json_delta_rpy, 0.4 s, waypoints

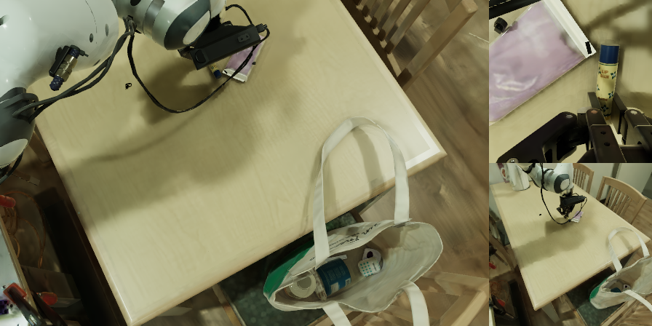R 680 187 13, 0 1 -100, -100 0 0, 16. Camera 486 -347 1032, 14 25 -96, 88 -47 0

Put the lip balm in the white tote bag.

{"arm": {"position": {"x": 1.2, "y": -19.9, "z": 106.9}, "rotation": {"roll": -0.4, "pitch": -0.2, "yaw": 0.0}, "grip": 0.00}}
